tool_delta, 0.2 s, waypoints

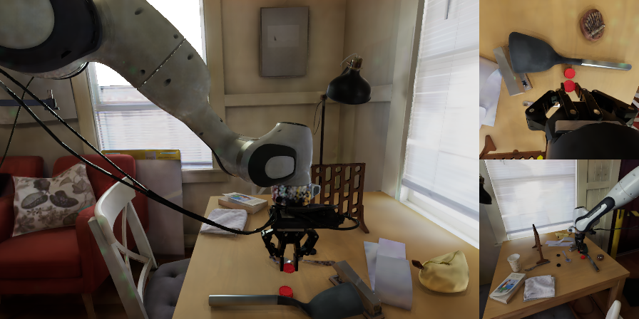R 109 388 529, -2 100 -2, -100 -2 -2, 31. Camera 458, -1 22 98, 100 3 0

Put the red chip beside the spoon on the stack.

R521508526502498499491
